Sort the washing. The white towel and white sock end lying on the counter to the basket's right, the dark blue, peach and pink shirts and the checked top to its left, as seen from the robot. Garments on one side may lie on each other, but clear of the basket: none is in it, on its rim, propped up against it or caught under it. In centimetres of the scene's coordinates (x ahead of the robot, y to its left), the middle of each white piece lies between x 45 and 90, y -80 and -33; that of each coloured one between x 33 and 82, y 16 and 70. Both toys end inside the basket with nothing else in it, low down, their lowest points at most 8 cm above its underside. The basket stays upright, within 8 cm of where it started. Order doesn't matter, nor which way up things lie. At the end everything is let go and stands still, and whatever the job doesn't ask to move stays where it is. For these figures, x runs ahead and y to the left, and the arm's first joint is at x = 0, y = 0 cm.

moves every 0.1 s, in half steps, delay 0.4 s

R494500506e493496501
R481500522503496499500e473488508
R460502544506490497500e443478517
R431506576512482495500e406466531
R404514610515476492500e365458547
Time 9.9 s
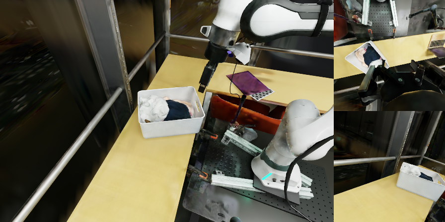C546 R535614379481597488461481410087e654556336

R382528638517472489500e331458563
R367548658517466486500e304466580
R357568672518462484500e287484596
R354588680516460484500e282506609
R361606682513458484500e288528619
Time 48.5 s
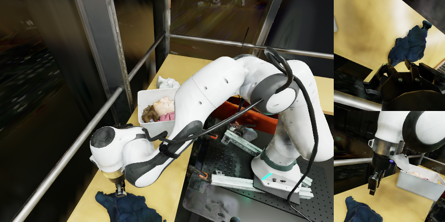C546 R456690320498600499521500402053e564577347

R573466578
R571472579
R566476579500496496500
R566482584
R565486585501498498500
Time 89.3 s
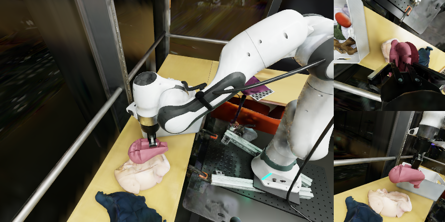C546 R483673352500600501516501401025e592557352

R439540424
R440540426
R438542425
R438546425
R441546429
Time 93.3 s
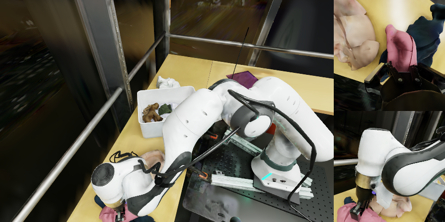C546 R453720303500600500514500401047e551596339

R504496502
R504496502
R504496502
R504496502
R504496502
R504498502
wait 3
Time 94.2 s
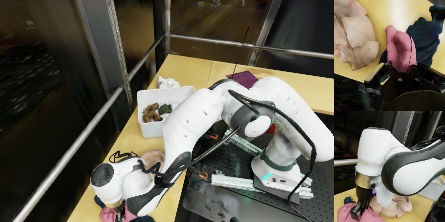C546 R454719303501600501514501401047e551596339

hold
hold
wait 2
R499456502
R499412502
R504376518
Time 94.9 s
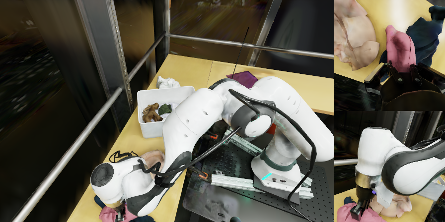C546 R454719303501600501514501401047e552595339

R513356530
R525358550
R535370562
R540386576495498497500
R545398586495498497500
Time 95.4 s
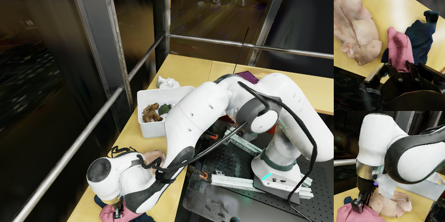C546 R453705305499600503514503401047e556589341

R544422583492498498500
R542442577492496498500
R540456569492496498500
R536470567490496497500
R535476566488496498500
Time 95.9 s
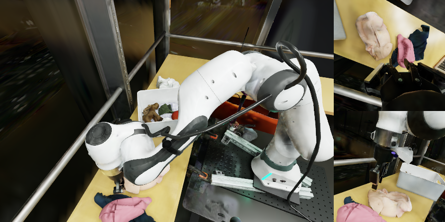C546 R457683322500600503512503401047e566575346

R531478569487496500500
R529482573487496500500
R526484573488496501500
R525488571487496502500
R523490571487496502500
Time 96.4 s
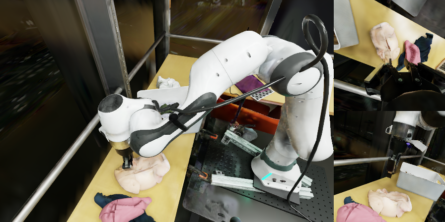C546 R465676340501600500512500401047e575567352

R522492573487496502500
R516492575486496504500
R516494575486496504500
R515494577488496505500
R515494577489496503500
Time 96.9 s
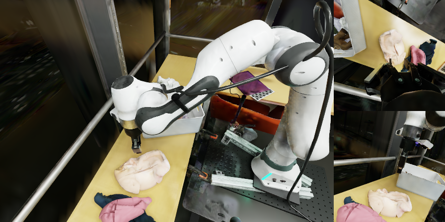C546 R471675357503600496512496401047e580564357

R515492577489496503500
R515492577487496502500
R514490576487496502500
R513490577486496504504
R513490577488496505500
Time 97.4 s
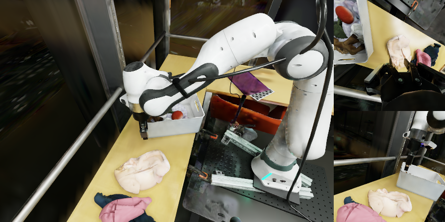C546 R476675373503600492512492401047e583562361

R511490576488496505500
R510490578489496503500
R507488579487496502500
R503488579487496502500
R498488583486496504500
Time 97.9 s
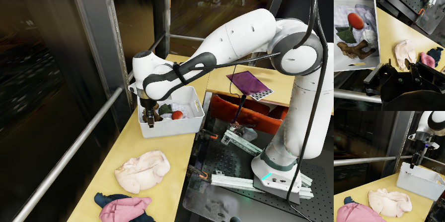C546 R483675390504599488512487402051e586562366

R495492586486496504500
R492496587486496504500
R489500587486496504500
R486502588486496504500
R485502583488496505500
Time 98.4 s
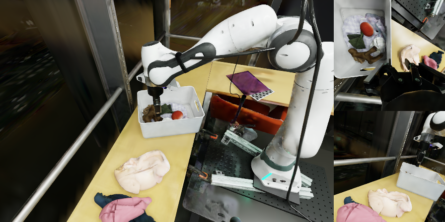C546 R490673406505599484512484402051e587563370

R477502563488496505500
R476502553490496506500
R473502545490496506500
R473502542490496506500
R472502539490496506500
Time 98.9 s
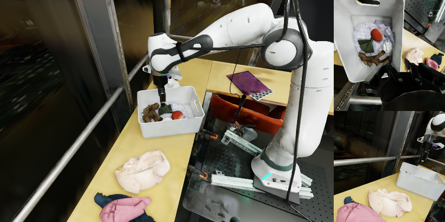C546 R495672422506598480511480403051e587565376

R472502535492496507500
R472502530492496507500
R471502528493496505500
R471502525493496505500
R471504525493496505500
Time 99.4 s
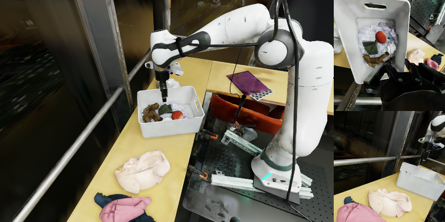C546 R497672429506597478511477403051e586567379

R471504525493496508500
R471504521494496506500
R470504513494496506500
R469504511494496506500
R468504508494496506500
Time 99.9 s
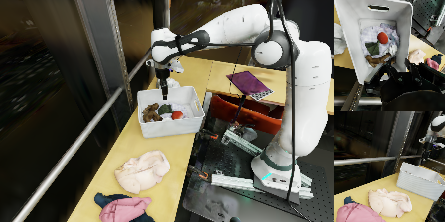C546 R498672433506597477511476404051e586568381

R468504508494496506500
R468504508494496506500
R471502507494498506500
R477500508
R485496506
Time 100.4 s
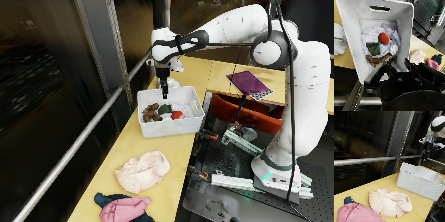C546 R498672434506597476512476404051e585569382

R493494505
R499494502
R503496499
R504498497
R504500497
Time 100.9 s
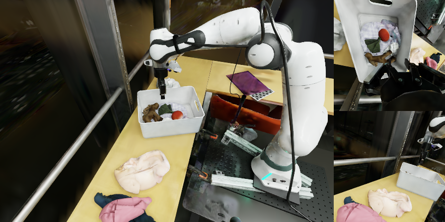C546 R494673435504596474514474405051e583572384

R504500497
R504500497
R504500497
R504500497
R504500497
R504500497
R504500497
R504500497
R504498497
R504498497
R504498497
R501496498
R501498498
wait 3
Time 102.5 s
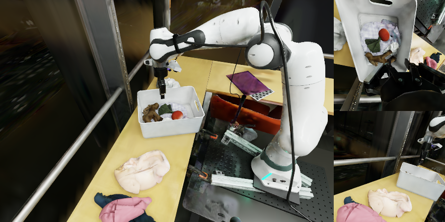C546 R494673435504596474514473405051e583572384

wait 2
R505528496
R513556489
R519576485
R525588484
R526592482
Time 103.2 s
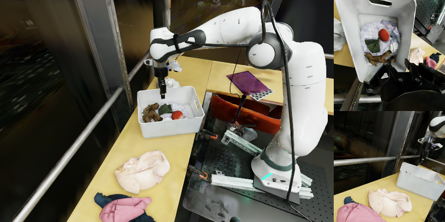C546 R495673434504596474513473405051e583571384

R525590484
R520592484
R518594484
R514592487
R508594486
